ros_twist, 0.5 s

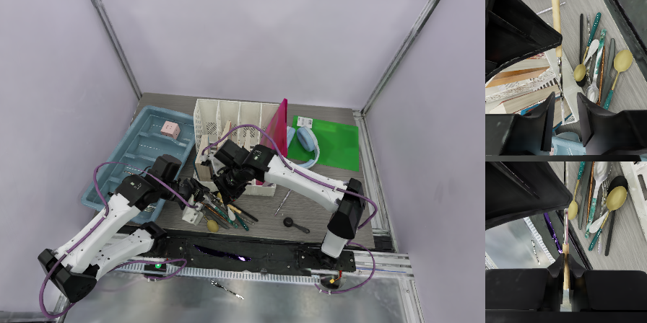R 126 63 204, -7 50 -86, 81 -47 -34, 5. L 142 134 199, 10 -75 -65, -69 42 -59, 30. Camera -185 -2 978, 51 2 -86, 7 -100 2

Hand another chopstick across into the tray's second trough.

right_twist: {linear: {x: 0.001, y: -0.001, z: -0.002}, angular: {x: -0.01, y: 0.00, z: -0.01}}
right_gripper: {position: 0.000}
left_twist: {linear: {x: 0.002, y: -0.019, z: -0.017}, angular: {x: 0.00, y: -0.01, z: 0.00}}
left_gripper: {position: 0.031}
